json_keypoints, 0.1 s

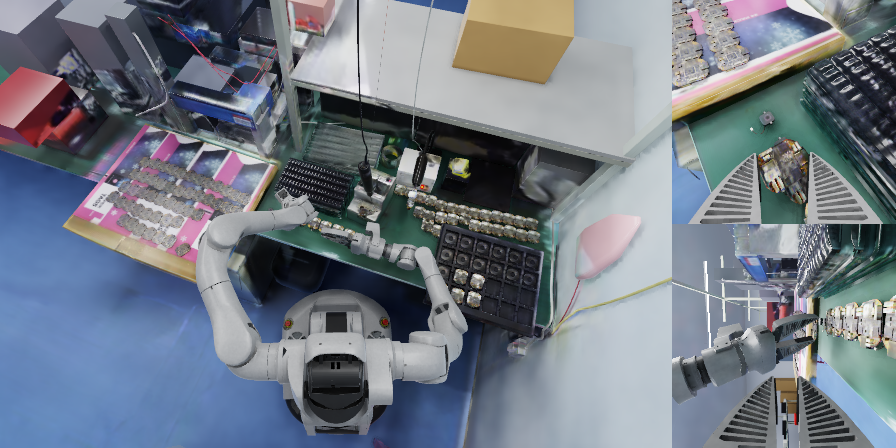R 521 44 118, 30 95 -1, 1 -1 -100, 24. L 640 222 55, 41 34 -85, 64 -77 0, 56. Camera -105 -6 1406, 46 0 -89, 0 -100 -1
{"right": {"points": [484.2, -70.3, 118.6, 520.5, 44.2, 139.9, 520.8, 43.8, 96.1]}, "left": {"points": [591.0, 181.2, 157.4, 663.9, 192.5, 55.4, 615.4, 250.8, 55.4]}}

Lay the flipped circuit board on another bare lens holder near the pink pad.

{"right": {"points": [484.1, -70.4, 118.6, 520.6, 44.1, 140.3, 520.9, 43.7, 95.4]}, "left": {"points": [612.3, 197.6, 145.1, 683.1, 212.7, 43.1, 636.6, 265.8, 43.2]}}
